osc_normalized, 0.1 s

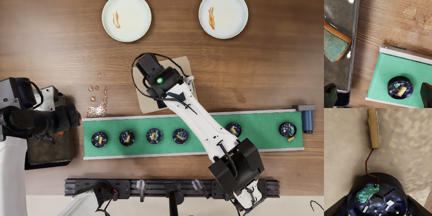R 352 26 28, -1 0 -100, -96 -27 1, 56. L 256 333 138, -1 0 -100, 31 -95 0, 82. Camera 288 32 749, 1 0 -100, 0 -100 0

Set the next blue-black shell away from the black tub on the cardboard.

[0.002, 0.000, 0.002, 0.005, -0.004, -0.004, -0.66, 0.000, 0.000, 0.000, 0.000, 0.000, 0.000, -0.76]
